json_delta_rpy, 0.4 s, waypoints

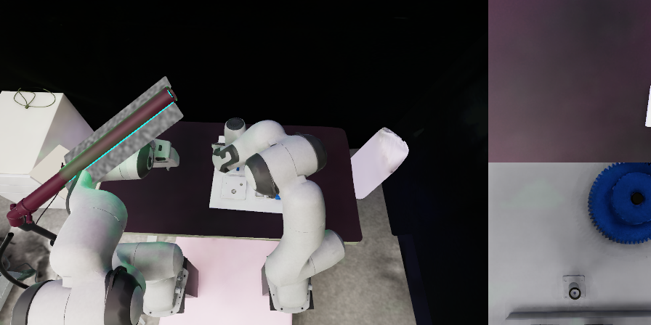R 493 -42 59, 0 0 -100, -11 -99 0, 12. L 331 256 299, 0 -2 -100, 1 -100 2, 78. Camera -139 -40 1236, 46 -3 -89, -3 -100 2

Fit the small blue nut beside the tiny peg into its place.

{"right": {"position": {"x": 1.2, "y": -2.5, "z": -2.4}, "rotation": {"roll": -0.1, "pitch": -0.1, "yaw": 0.1}, "grip": 0.00}}
